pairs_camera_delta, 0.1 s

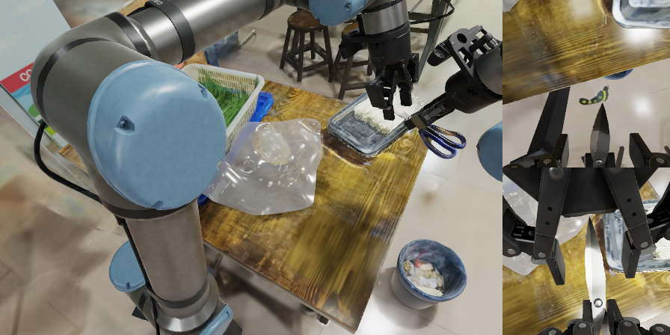R 345 -98 634, -21 26 94, 80 -51 32, 17. L 316 -126 648, 37 77 51, 76 -57 31, 56. Camera 1472, -15 -61 -78

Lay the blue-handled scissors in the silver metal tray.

R: position x=+0 y=+0 z=+0 rotation rx=-0.1 ry=+0.0 rz=+0.1 grip=-17 | L: position x=+1 y=+2 z=+1 grip=-16
